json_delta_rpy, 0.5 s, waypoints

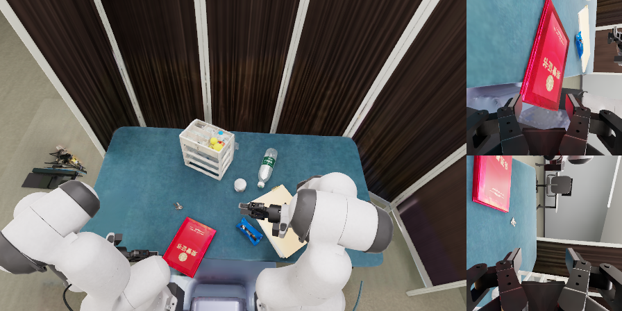R 331 -98 169, 20 97 -15, 0 15 99, 55. L 161 273 64, 15 -86 -48, 1 -49 87, 55. Camera -92 -38 1229, 54 -1 -84, 1 -100 2

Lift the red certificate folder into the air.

{"right": {"position": {"x": 8.1, "y": 17.9, "z": 2.7}, "rotation": {"roll": 8.1, "pitch": 0.0, "yaw": -5.1}}, "left": {"position": {"x": -16.7, "y": 21.5, "z": -17.6}, "rotation": {"roll": -7.2, "pitch": 1.2, "yaw": 4.7}, "grip": 0.65}}
